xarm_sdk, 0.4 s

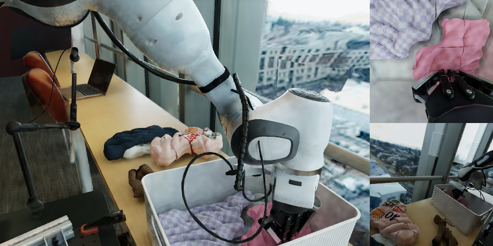R 665 -90 49, 1 0 -100, 100 1 1, 12. Camera 295 -420 527, 35 85 -39, 92 -38 0
arm.set_servo_cartesian([665.0, -89.7, 48.6, 179.2, 0.1, 90.5])
arm.set_gripper_position(112)

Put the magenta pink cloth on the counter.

arm.set_servo_cartesian([658.6, -68.4, 161.9, 180.0, 0.2, 90.0])
arm.set_gripper_position(4)
